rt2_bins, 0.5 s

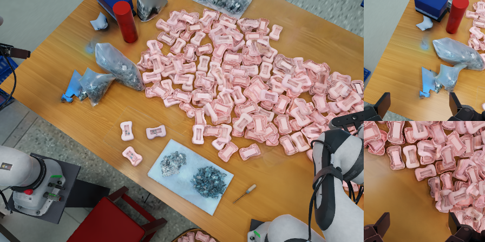R 326 -576 268, 9 -19 -98, 44 -87 21, 90. L 347 526 394, 47 1 -88, 0 -100 -2, 90. Camera 25 -111 1095, 31 9 -95, 26 -96 0

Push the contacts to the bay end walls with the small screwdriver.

0 85 130 49 179 197 223 0 128 128 128 128 128 128 0
